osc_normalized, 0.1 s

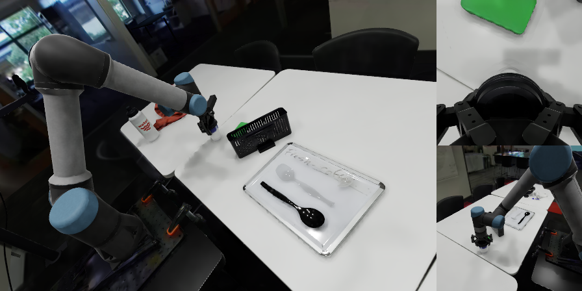R 573 197 68, 1 0 -100, -87 -50 0, 75. Camera 196 -630 677, 31 72 -62, 66 -63 -40

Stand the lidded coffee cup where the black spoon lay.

[0.001, -0.001, 0.048, 0.000, 0.000, 0.000, -0.76]
